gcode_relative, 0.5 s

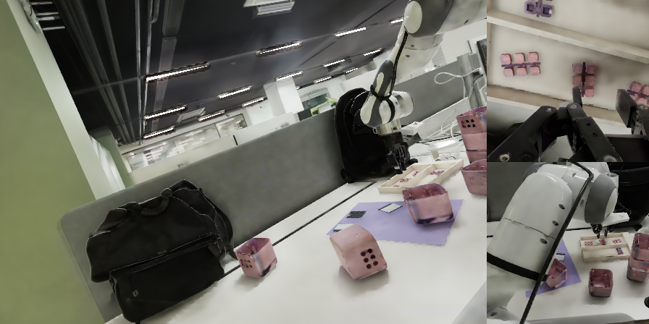R 677 -281 57, 2 2 -100, -33 95 2, 36. Camera -83 600 399, 95 -30 -7, -31 -88 -36

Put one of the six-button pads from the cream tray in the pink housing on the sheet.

G91 G1 X1.0 Y-0.5 Z-4.6 A0.0 B-0.2 C0.1 S36.0
